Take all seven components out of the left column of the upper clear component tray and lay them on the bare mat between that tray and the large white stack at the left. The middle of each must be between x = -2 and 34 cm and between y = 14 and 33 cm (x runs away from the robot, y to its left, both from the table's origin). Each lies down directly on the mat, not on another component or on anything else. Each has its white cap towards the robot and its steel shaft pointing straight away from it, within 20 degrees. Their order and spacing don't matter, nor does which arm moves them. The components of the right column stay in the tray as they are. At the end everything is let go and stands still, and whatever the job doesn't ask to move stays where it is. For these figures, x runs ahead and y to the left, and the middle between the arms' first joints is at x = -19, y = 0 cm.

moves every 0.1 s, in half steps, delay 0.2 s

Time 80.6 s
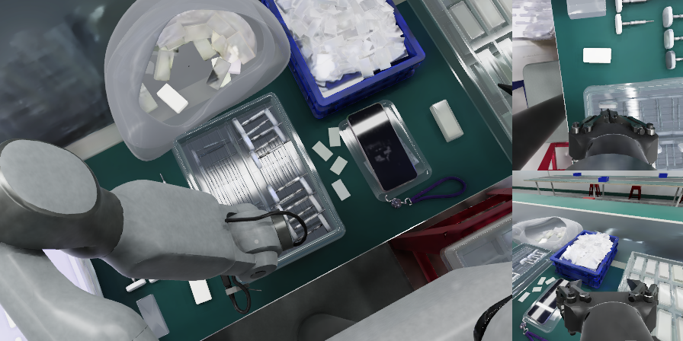C578 R608736344436557551563501578090e638717219 L502782270499600500465499594004e446635268

L500466500500496500496
L485452499500480500496
L469446498500466500496
L453450497500462500496
L446456497502462501496e477438455
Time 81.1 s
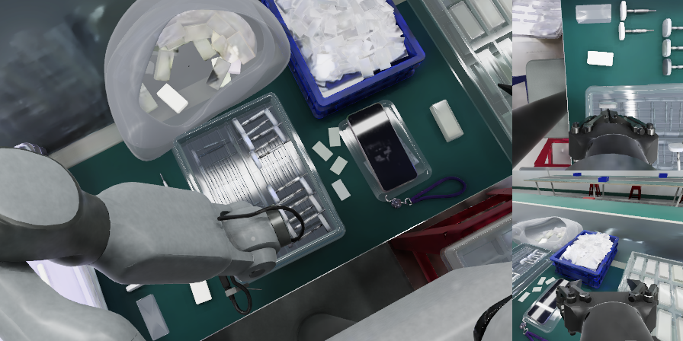C578 R608736344436557551563501578090e638717219 L500775270499600500455500589004e443630264

L449466496502462501496e490440465
L453472497500464500496
L463480496500464500496
L470486501502466501496e494476479
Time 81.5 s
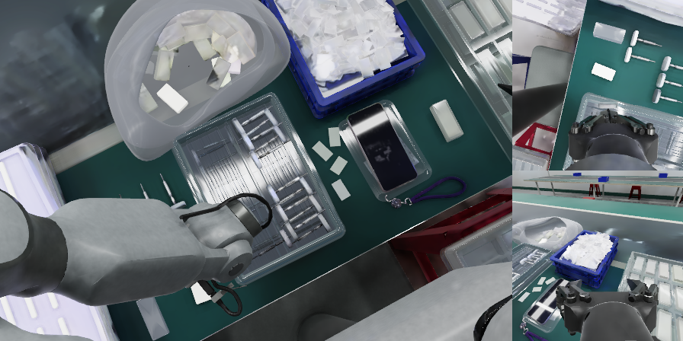C578 R608736344436557551563501578090e638717219 L490767269500600500432500573004e438620255

L482492498500476500496e504478493
L475502498499478502496
L475510498500472500496
L477510499500476500496
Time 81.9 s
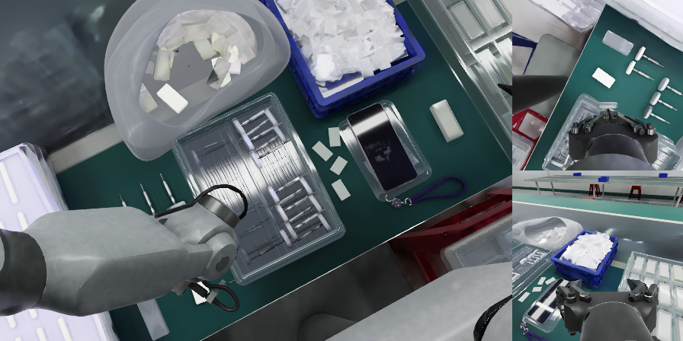C578 R608736344436557551563501578090e638717219 L484765269500600500417500556004e435617250

L482514498500476500496
L481520500500470500496
L482518498500474500496
L482516498500476500496
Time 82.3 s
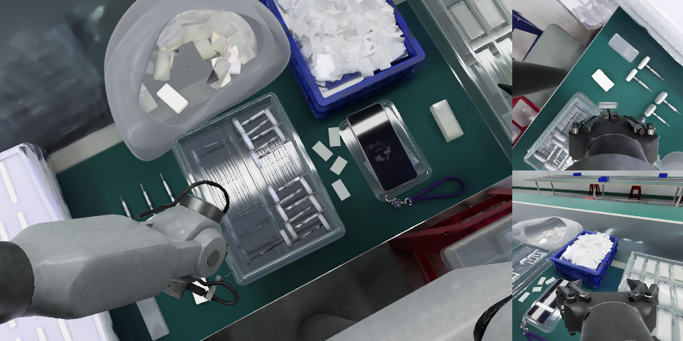C578 R608736344436557551563501578090e638717219 L480767269500600500408500539004e432619248

L482520498500470500496e493514496
L484518499500476500496e494512498
L482518498500476500496
L480520498500470500496
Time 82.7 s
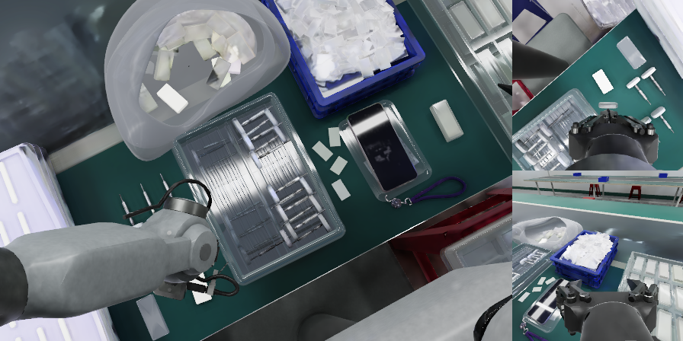C578 R608736344436557551563501578090e638717219 L477771268500600500402500521004e429623246

L482516498500476500496
L482516498500476500496
L479520500500470500496
L484518499500474500496
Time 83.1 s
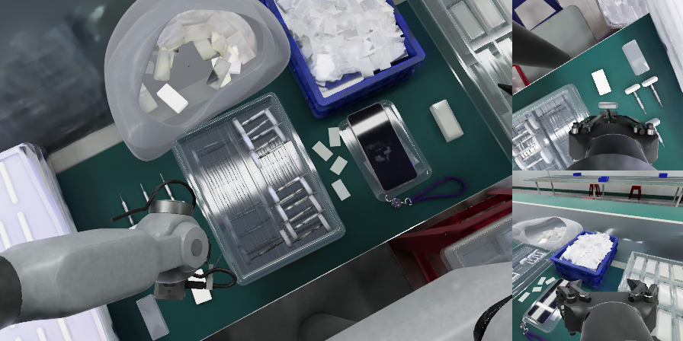C578 R608736344436557551563501578090e638717219 L473774268500600500400500502004e427626244

L485516501502472501496
L485516501500464500496
L484516499500466500496e492516493
L485516501502472501496e495514496
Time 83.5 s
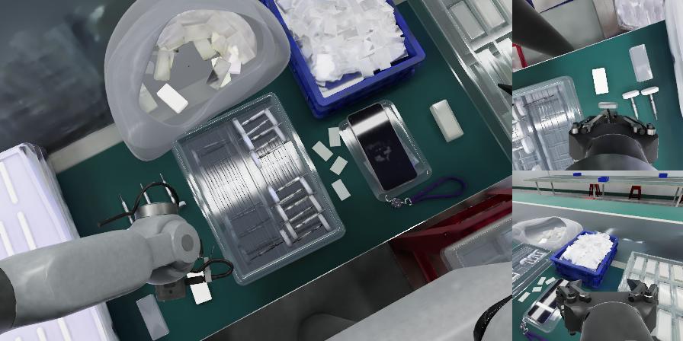C578 R608736344436557551563501578090e638717219 L470778267500600500402500480004e424630242

L488512498500482500496
L490512497500484500496
L491512501500484500496
L494512500500488500496
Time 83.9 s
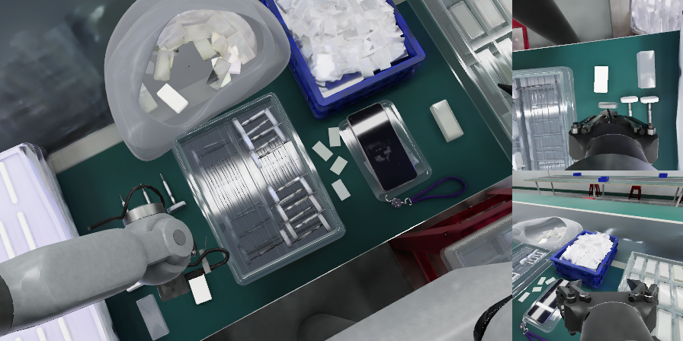C578 R608736344436557551563501578090e638717219 L467780267500600501407500463004e423633241

L493510502499492502496
L496512499
L497510501
L497510501
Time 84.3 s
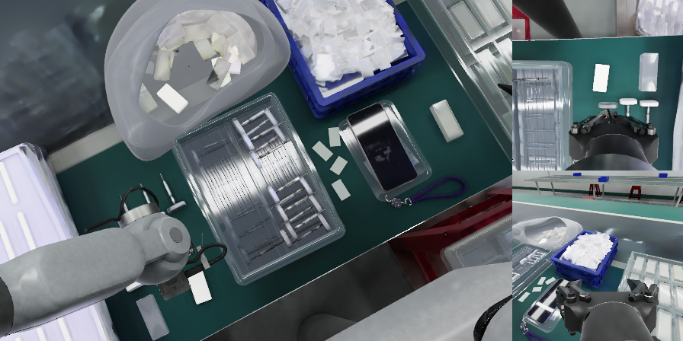C578 R608736344436557551563501578090e638717219 L466783267499600500410500456004e422635240

L499510502
L499508502
L499508502
L499508502
